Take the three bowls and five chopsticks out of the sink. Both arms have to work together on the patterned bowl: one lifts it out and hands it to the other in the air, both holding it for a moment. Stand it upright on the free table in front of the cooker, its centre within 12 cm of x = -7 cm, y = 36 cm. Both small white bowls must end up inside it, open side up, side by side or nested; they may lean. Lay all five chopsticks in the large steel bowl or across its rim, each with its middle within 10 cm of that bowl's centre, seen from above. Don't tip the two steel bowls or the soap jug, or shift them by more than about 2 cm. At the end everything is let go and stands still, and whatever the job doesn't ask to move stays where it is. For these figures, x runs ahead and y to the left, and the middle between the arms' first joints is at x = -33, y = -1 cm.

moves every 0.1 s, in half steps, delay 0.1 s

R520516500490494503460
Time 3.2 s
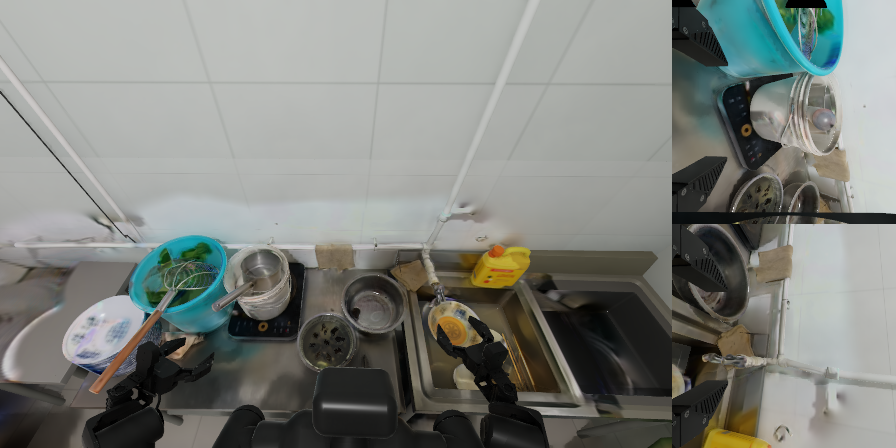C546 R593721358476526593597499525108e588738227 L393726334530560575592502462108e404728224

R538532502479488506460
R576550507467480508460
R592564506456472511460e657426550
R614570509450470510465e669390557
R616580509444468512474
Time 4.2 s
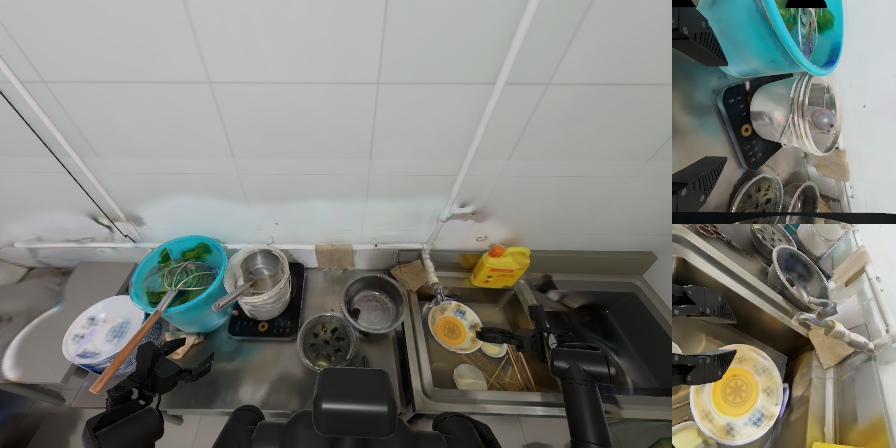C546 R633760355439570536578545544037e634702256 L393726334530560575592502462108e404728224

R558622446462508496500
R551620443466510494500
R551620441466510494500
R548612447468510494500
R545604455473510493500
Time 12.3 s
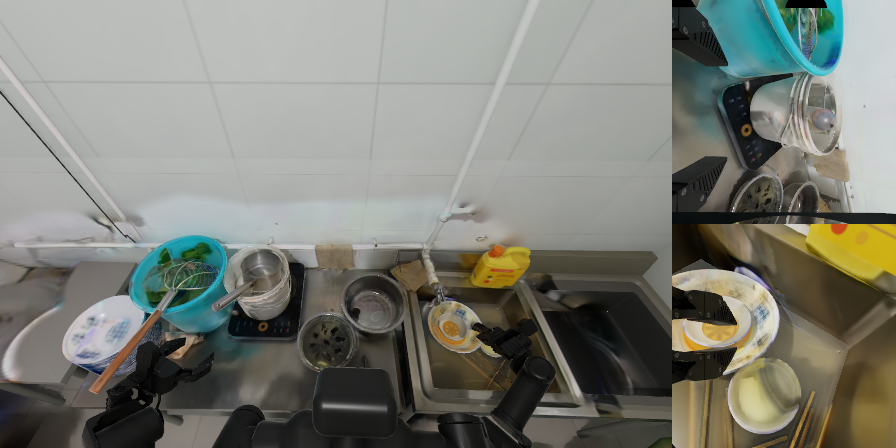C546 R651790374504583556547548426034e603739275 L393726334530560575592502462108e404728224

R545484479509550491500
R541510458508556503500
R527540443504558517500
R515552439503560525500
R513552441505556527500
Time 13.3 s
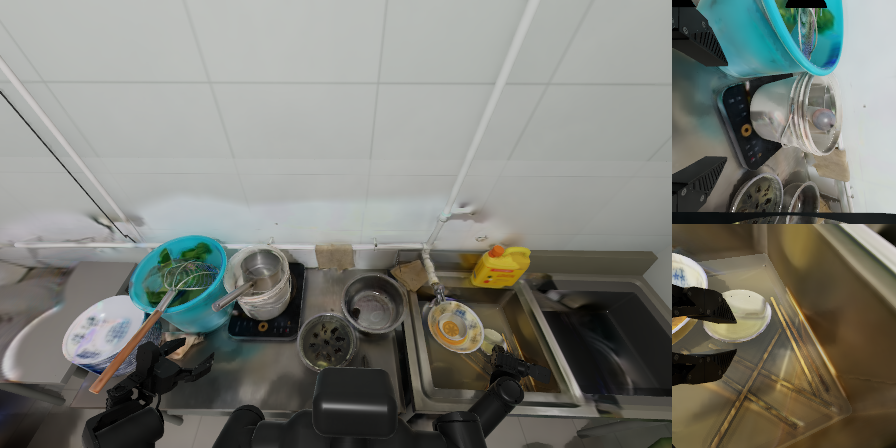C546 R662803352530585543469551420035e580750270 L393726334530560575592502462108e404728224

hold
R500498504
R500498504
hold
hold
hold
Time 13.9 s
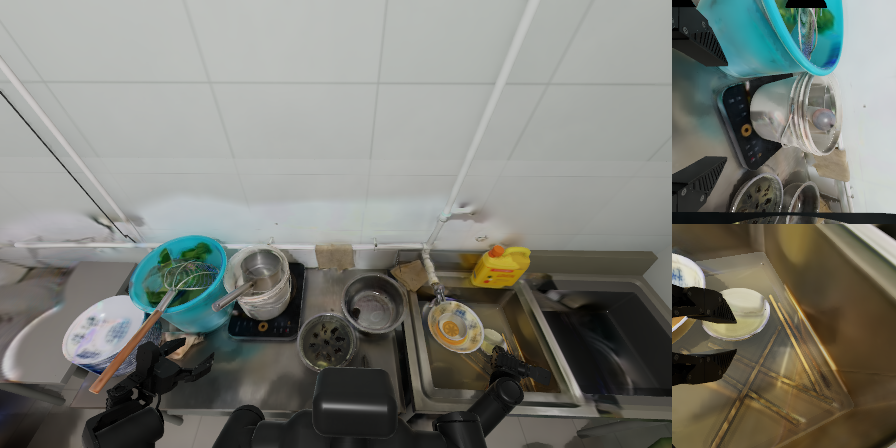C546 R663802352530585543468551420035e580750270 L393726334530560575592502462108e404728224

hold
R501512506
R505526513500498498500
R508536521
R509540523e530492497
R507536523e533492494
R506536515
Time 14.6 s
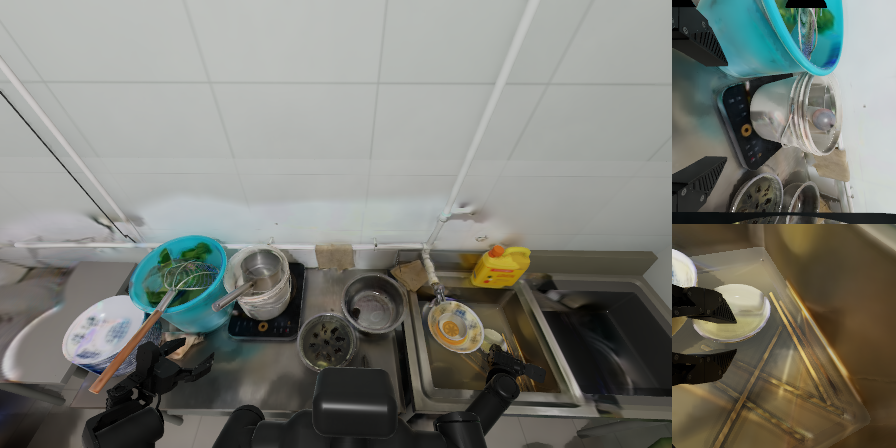C546 R664810357530585544469552421035e583749271 L393726334530560575592502462108e404728224

R501522508498498500465
R492518497496500502465
R491512495498500502475e512498481
R490510497498500502494e517498478
R500500500500500500504
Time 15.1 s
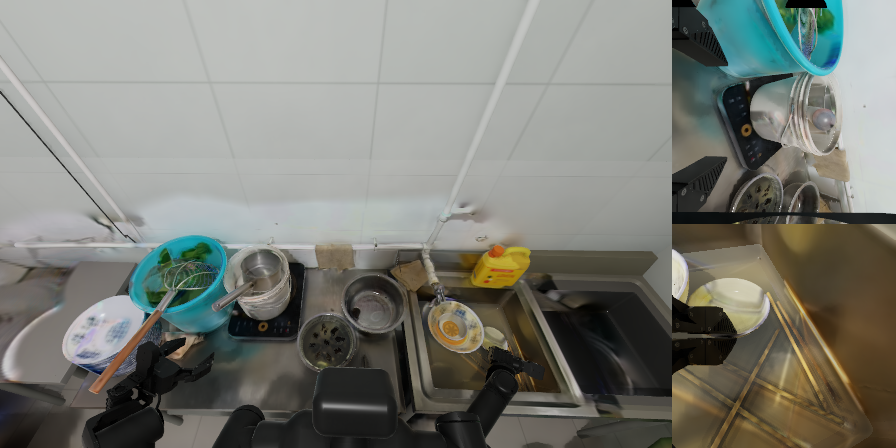C546 R665811359531585544468552421004e586748271 L393726334530560575592502462108e404728224

R500500500500500500500
hold
hold
hold
Re493502507
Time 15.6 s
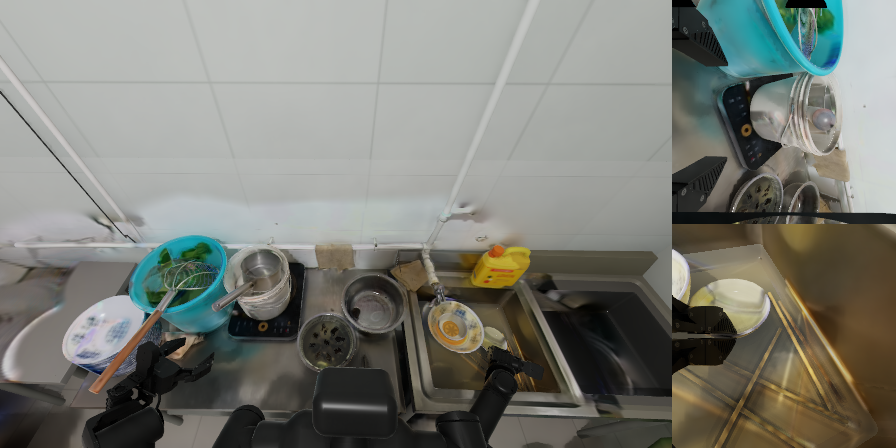C546 R665811359530585544468552421004e588748269 L393726334530560575592502462108e404728224

R502500500500500500513
R502502500500500500513e511498491
R502504502500500500510e517496488
R504508502
R502506504
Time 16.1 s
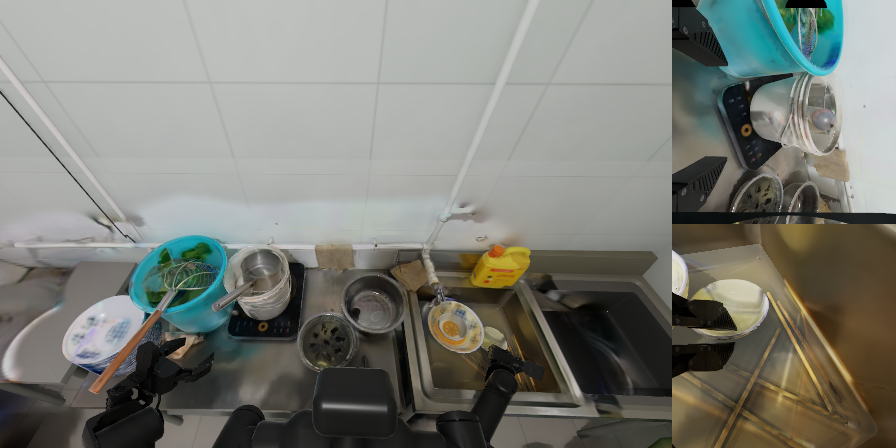C546 R666812359531585544468552421016e589747269 L393726334530560575592502462108e404728224

R502504504
hold
Re509498493
R500500500500500500484e511496489
R500500498500498498484
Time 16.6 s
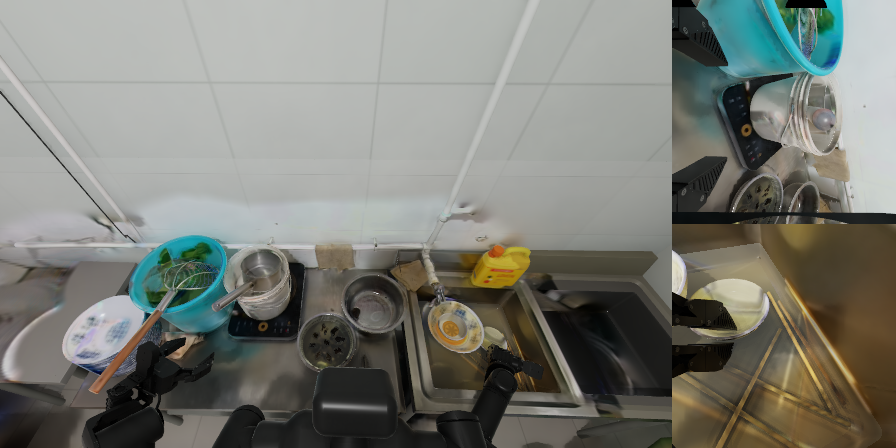C546 R666812360530585544467552421011e590747269 L393726334530560575592502462108e404728224

R500500500500500500490
R500500500
hold
Re511496491
Re511496491
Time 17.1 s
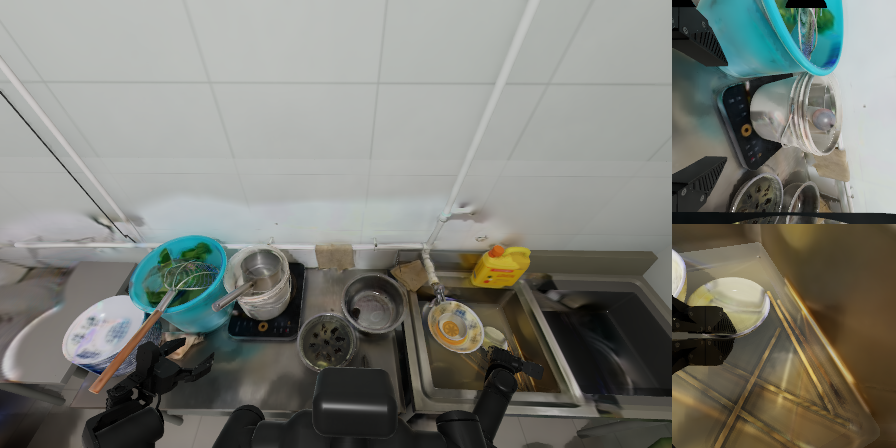C546 R666812360530585544467552421004e591747268 L393726334530560575592502462108e404728224

hold
hold
hold
R512482497500498500497
R523464495500496500497
R546436489500492498497
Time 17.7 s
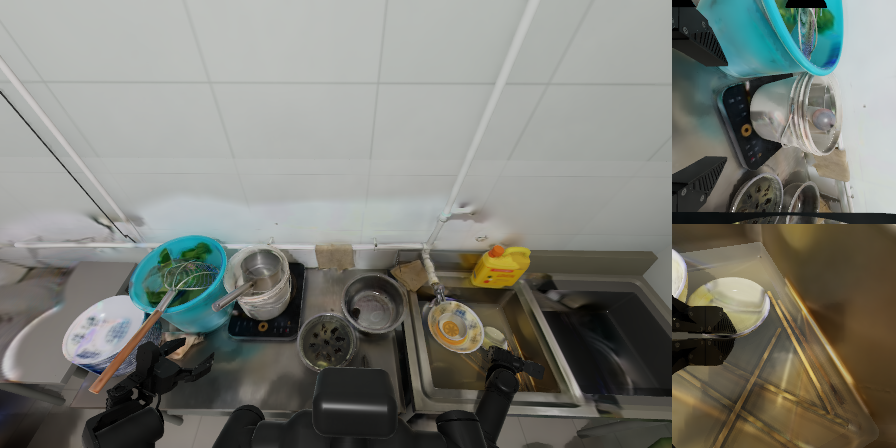C546 R667810359529585544469552420004e594745266 L393726334530560575592502462108e404728224

R554420484500488498496
R546414489500486498497
R525418497500482498497
R485434512500476498497
R460446520500474498497
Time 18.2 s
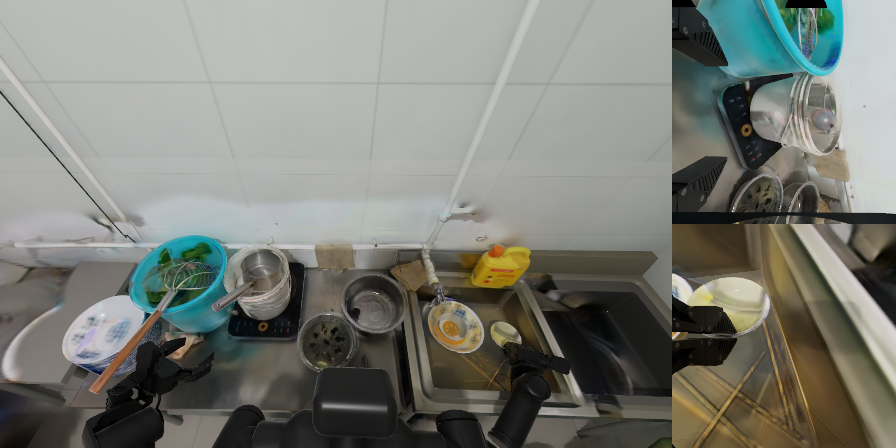C546 R673793358523585547479551417004e603741264 L393726334530560575592502462108e404728224

R422466531500466498497
R401476541500462498497
R384492547500458500497
R378504548500458500497
R392528544500464500497
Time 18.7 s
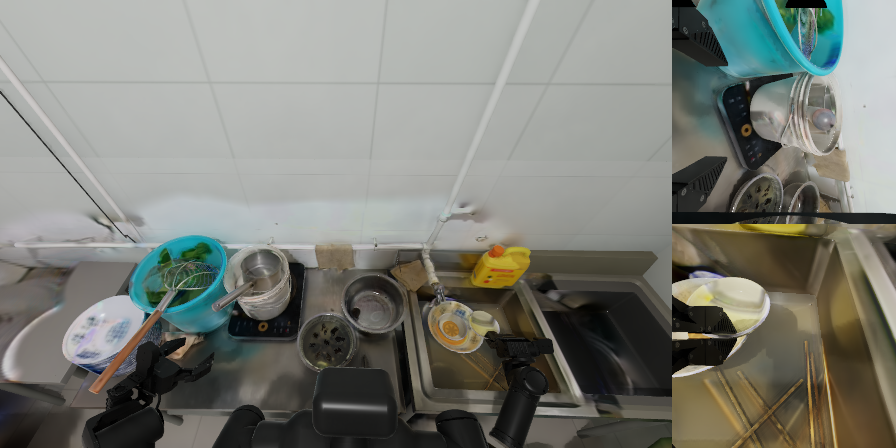C546 R651787366508585552507551414004e604741263 L393726334530560575592502462108e404728224

R407546542502470500497
R436550529500480502497
R456546519500488502497
R481522510
R489506505
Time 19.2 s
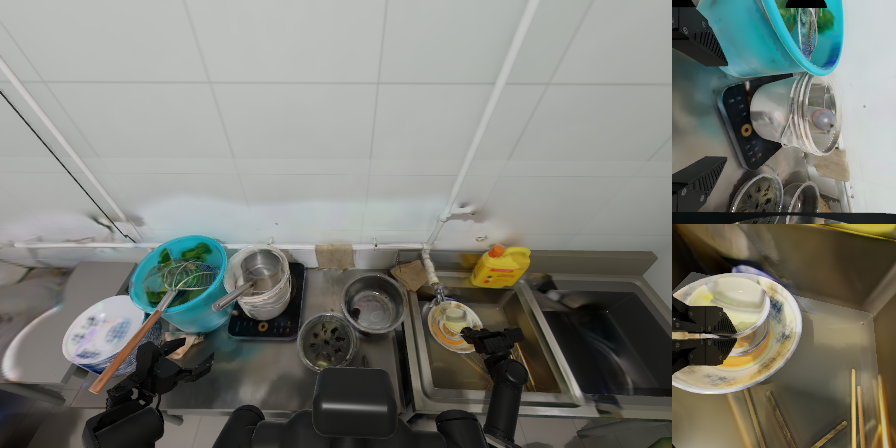C546 R634798374498585553523552418004e602741265 L393726334530560575592502462108e404728224

R498498504
R500498504
hold
R500498502
R500496502
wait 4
R500514500
R500526498
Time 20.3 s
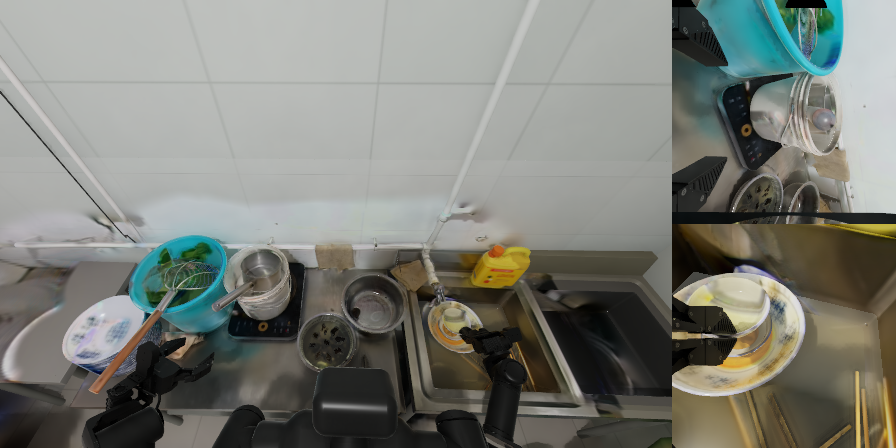C546 R634798375498584553523552418004e602741265 L393726334530560575592502462108e404728224

R500536496
R501538494496500500497
R501524492496500500517
R500506496498500500517
R502498498500500500514
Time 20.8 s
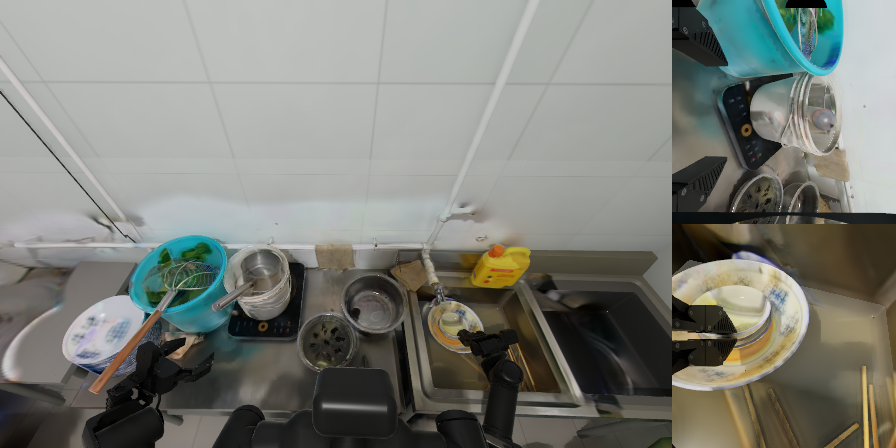C546 R634804374498585552524551417011e602742265 L393726334530560575592502462108e404728224

R500500498500500500505
hold
R500504496
R502504496
R502504496
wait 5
R501484492
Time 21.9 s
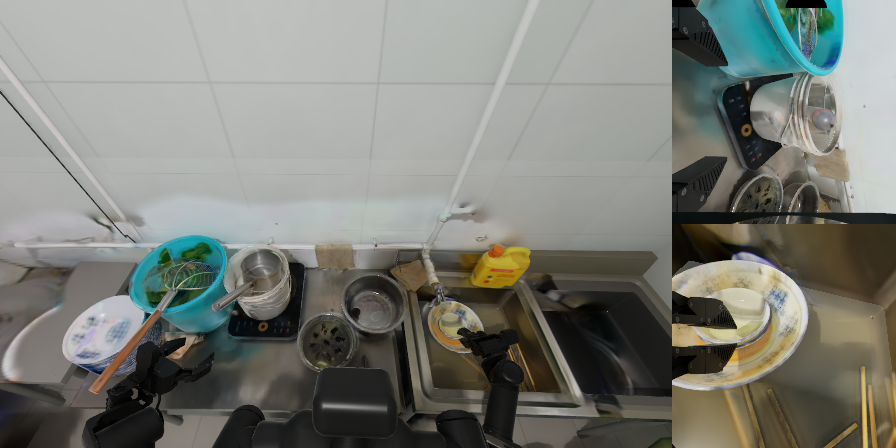C546 R634804374498585552524551417019e602741264 L393726334530560575592502462108e404728224

R504468482
R509446471502500500500
R512436461504500500500
R517450456508498501510
R520472452512494501510
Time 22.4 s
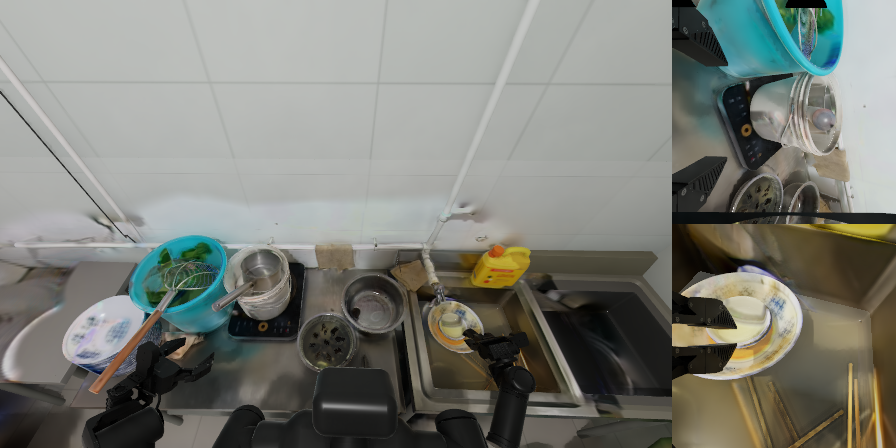C546 R636791367496583555524554420022e603741258 L393726334530560575592502462108e404728224

R529500443512496497507
R535516440513498491500
R528526445509502491500
R524526452505506493500
R511514475503504494500
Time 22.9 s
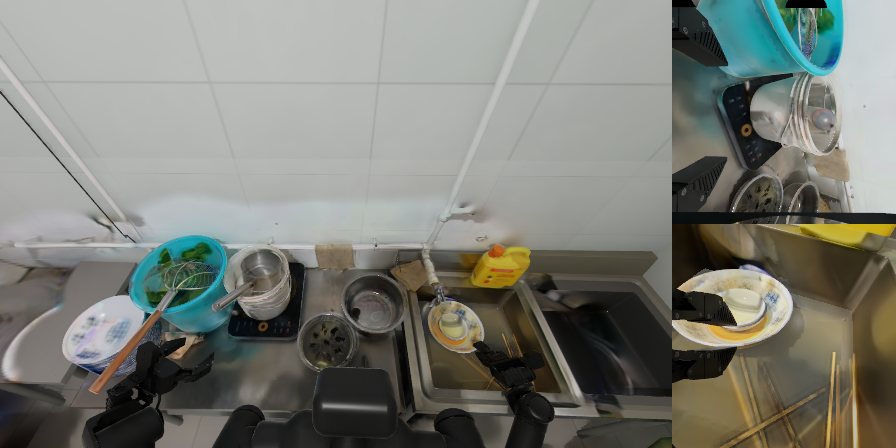C546 R643793355499578563528561426028e602740246 L393726334530560575592502462108e404728224

R503506490
hold
hold
hold
R495512511
R491524523500498502500
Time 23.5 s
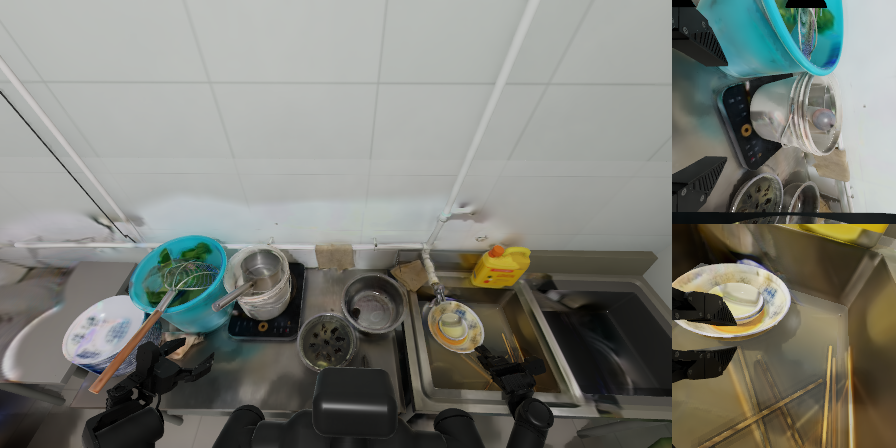C546 R644795354502577564528560426028e600741245 L393726334530560575592502462108e404728224

R484538532
R486542537
R484544536
R484544536
R484540532
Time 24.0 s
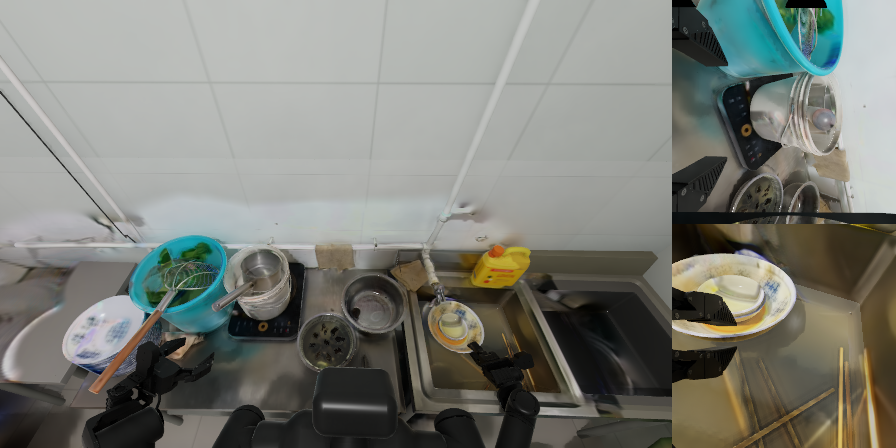C546 R641805361501577564529561426028e600742249 L393726334530560575592502462108e404728224

R486536531
R492518519502500500472
R495504507500500500472
R498502502500500500481
R495496507504500502494
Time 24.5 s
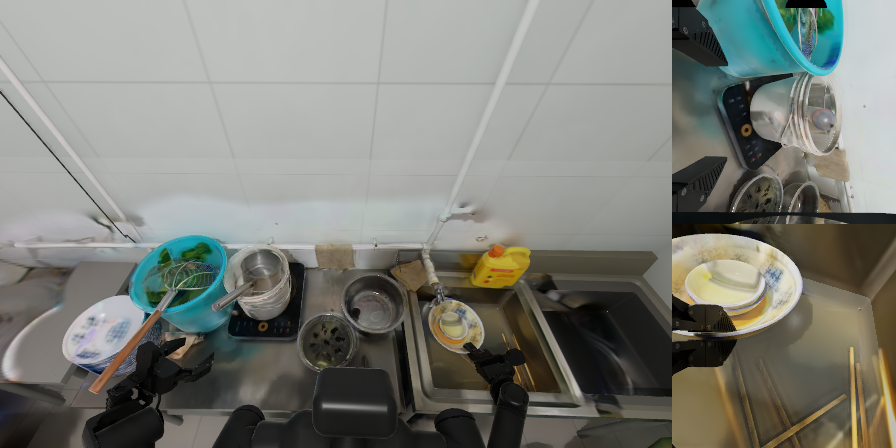C546 R640811364502578563529559425006e599743253 L393726334530560575592502462108e404728224

R495496507504500502495
R495496507504500502495
R495496506502500502495
R496498504
R498498504
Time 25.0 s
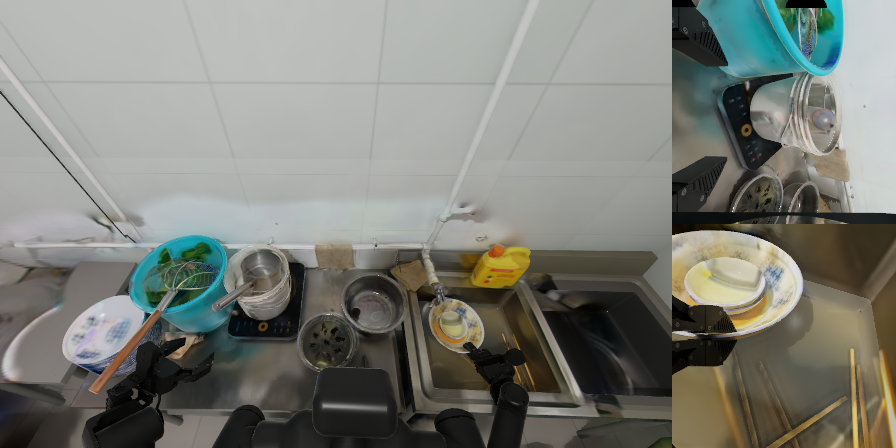C546 R639811365501577563529560426006e599743253 L393726334530560575592502462108e404728224

R498500504
hold
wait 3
R503482490
R508464481
R520432468502496498495
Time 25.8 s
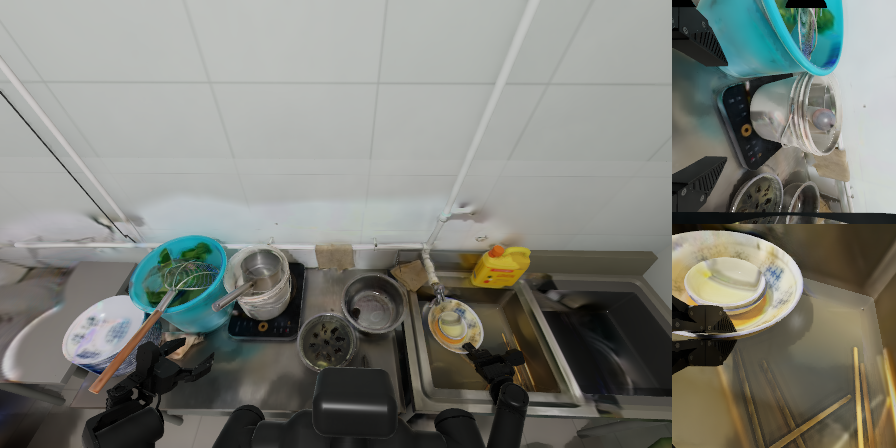C546 R637810362499579562528560425006e600742251 L393726334530560575592502462108e404728224

R532406465504496496495
R539388454505496494495
R542380446503496494495
R539376444503494494495
R537376444503492492495
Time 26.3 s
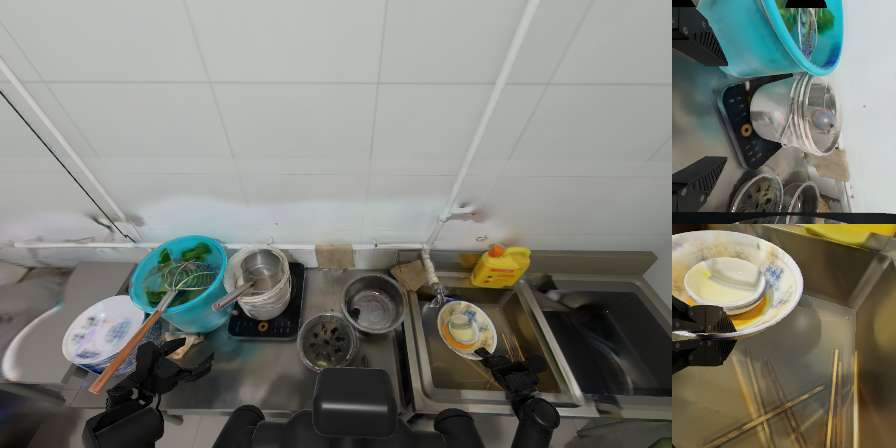C546 R642789351496578563530561426006e603738243 L393726334530560575592502462108e404728224

R510390445501486492495
R490402445501482494495
R456422449501474494495 L523500507496504496460
R439436451499468492495 L545500513495508491460
R413454454499460492495 L570498520493516489460
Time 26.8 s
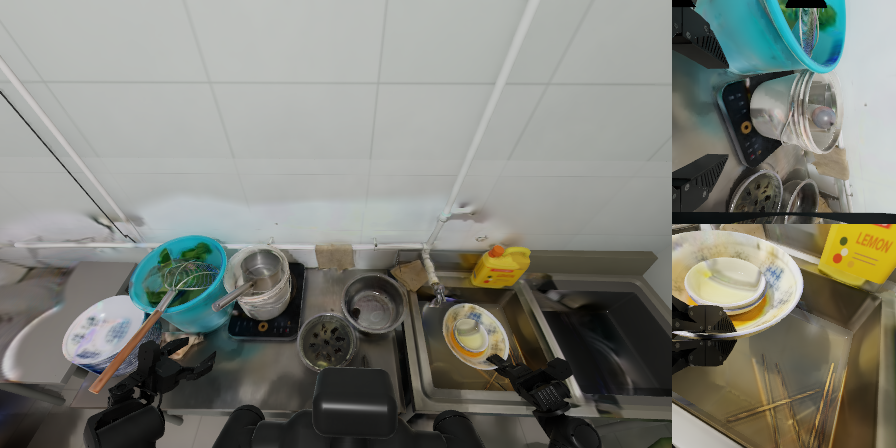C546 R637768337488578561543560432006e608730231 L396726335532560573592499460096e403728226

R398462456499456492495 L584498524490518485460
R388468455499454494495 L590498526490518485460
R388468455499454494495 L590498526492518485467
R388468461499456494495e519456472 L590498526490520485480
R383470469499458494495e525454479 L590498526490520485492e470500571
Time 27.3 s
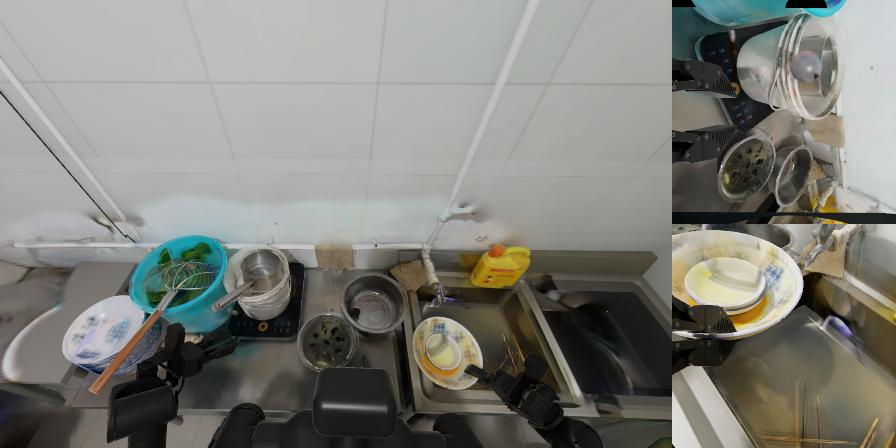C546 R607759325467580551569557455006e611722224 L419727341553561560582481447032e395729240

R373474482498460496495 L589496528490518485500e467486561
R370476493498462496495 L583498528490516483500
R372478510498466496495 L577498527488512485500
R373482520498468496495 L582502525484510484500e468470555
R375484534500474498495 L582504525480504486500e466462552
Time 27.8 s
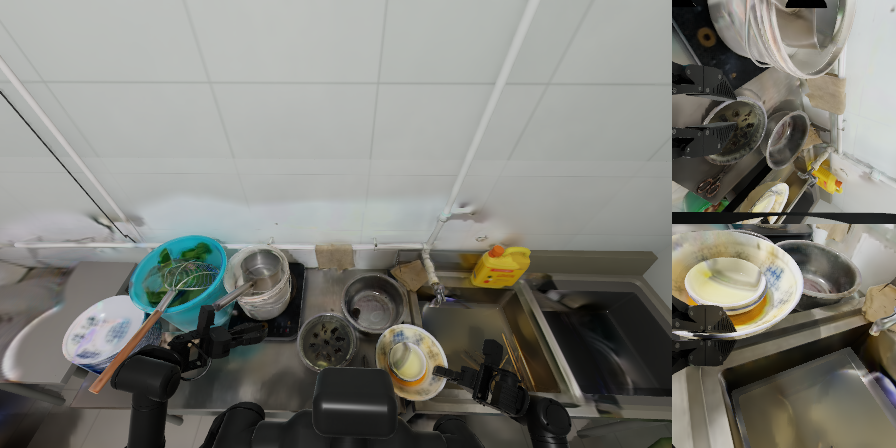C546 R579755324457582539580554474006e618715227 L440726346567557546571465439030e387725254

R378486544500476498495e565468598 L582508525477498487500
R385488553500480496495e571450623 L576512523471490491500
R385488555502480496495 L568522518465482492500e452406513
R387490556502482496495 L551530510464478498500e463418510
R404488543502484498495 L542532501466476502500
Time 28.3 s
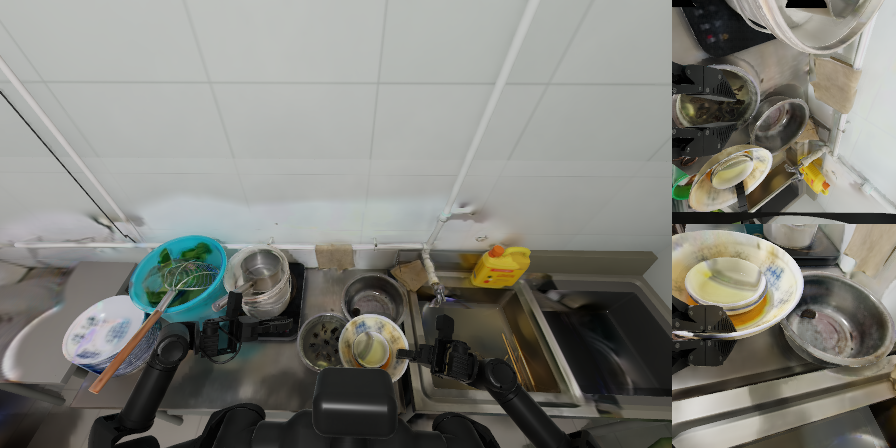C546 R546752339451582530583555487006e631708256 L461728353569561539573445459030e377708262

R442492534503488494495 L524520499482486502500
R445492538503490492495e459588580 L527518497482488502500
R423484556504490496495e423650590 L532516506476478501500
R410472552507488507495 L534518500476480501500
R437476539508490503495 L530516497480484502500
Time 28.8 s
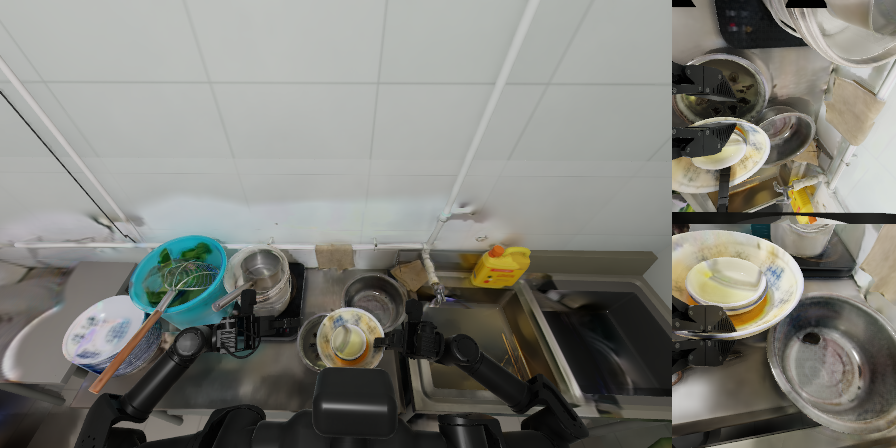C546 R528752347450583524585553495006e628711280 L468732355561570538578439485030e374698266

R475490525504496498495 L516510498488492501500
R490490513 L507506495
R501492506
R503494506
R503494506
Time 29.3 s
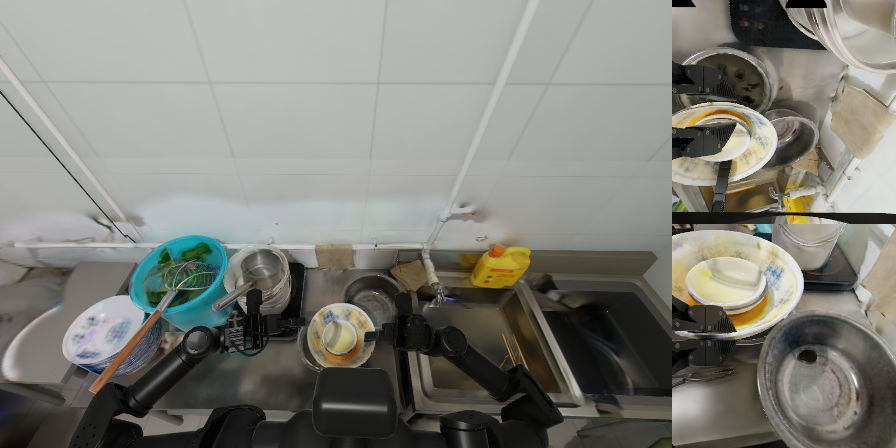C546 R525751349450583524585552497006e623716287 L470733354560572536579439491030e373695269

R503494506
R504494504
R502494504
R502496502
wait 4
L512512499502500504500
L525526497503500510500
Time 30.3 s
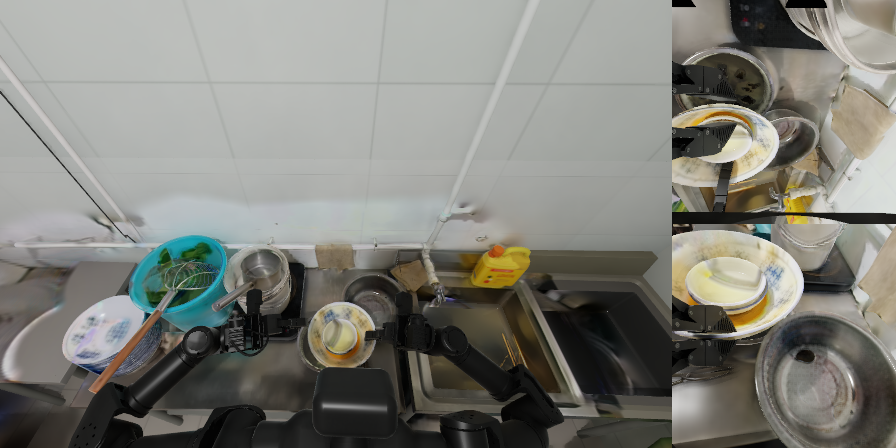C546 R525750350450583525585552497006e623716287 L470734355559572537579440491030e373693270

L535540490501502508500
L540546488
L536552488
L534552488
L529546489
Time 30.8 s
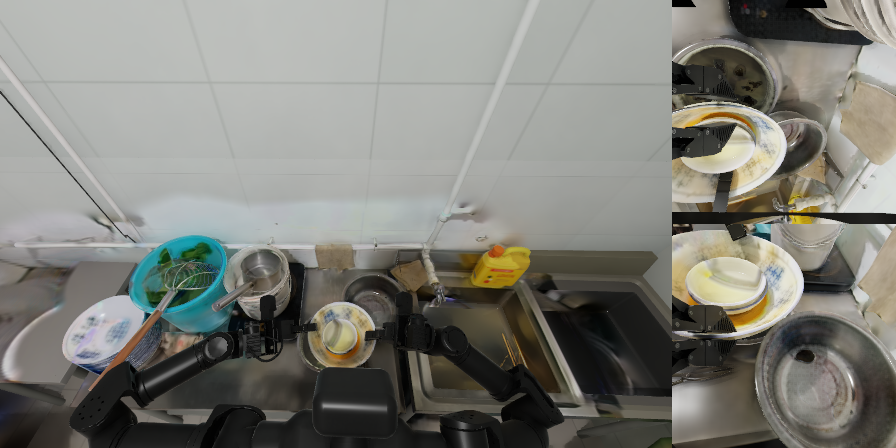C546 R525750350450583525585552497006e623716287 L478743354557574537581443490030e373685277

L525542489
L515524492500500502470
L507510493500500502470
L502500496500500500479
R496502498 L511494493500504496493
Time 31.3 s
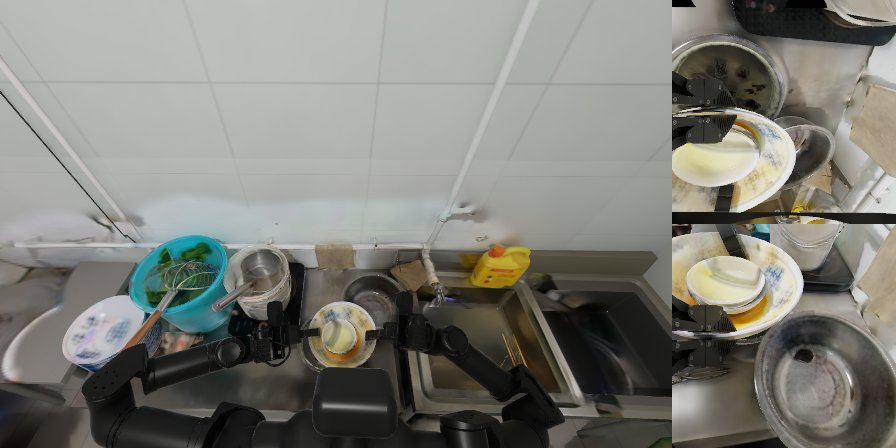C546 R526750350450583525585552497007e623716287 L481751354554575538583445491008e374677284

R496502498 L511492493500504496493
R496502498 L511492493500502498493
R496502498 L511492493
R496502498 L511492493
R496502498 L511492493
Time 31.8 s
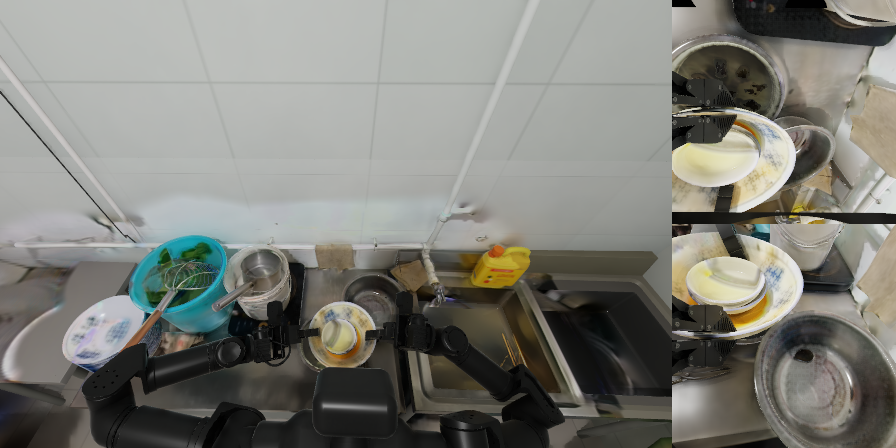C546 R526750350450583525585552497007e623716287 L481751354554575537583445492008e374677285

R496502498 L511492493
R496502498 L511492493
R496502498 L511492493
R496502498500500500523 L511492493
R498500498500500500523 L511492493
R500502498500500500519 L511490493
R508506499498500498507 L508490499
R521486496 L501492508
